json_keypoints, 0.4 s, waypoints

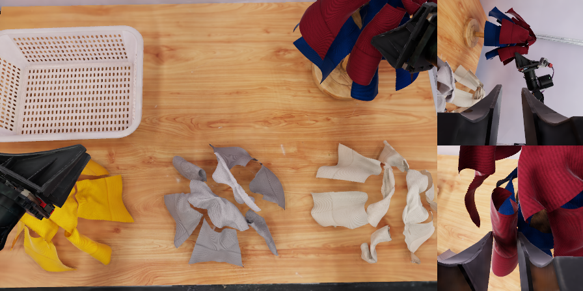R 490 -286 289, 82 42 -40, 30 -90 -32, 28. L 278 194 351, 86 -46 -22, 20 -10 98, 23. Camera 149 1 823, 28 0 -96, -2 -100 0
{"right": {"points": [392.3, -335.9, 337.0, 483.1, -264.4, 296.5, 497.4, -307.6, 281.0]}, "left": {"points": [174.2, 248.3, 377.1, 282.0, 191.5, 371.8, 273.5, 195.7, 329.7]}}

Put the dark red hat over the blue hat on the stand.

{"right": {"points": [394.7, -336.2, 332.2, 489.0, -277.2, 286.2, 494.9, -295.1, 279.6]}, "left": {"points": [174.2, 248.3, 377.3, 282.0, 191.4, 372.3, 273.3, 195.7, 329.4]}}
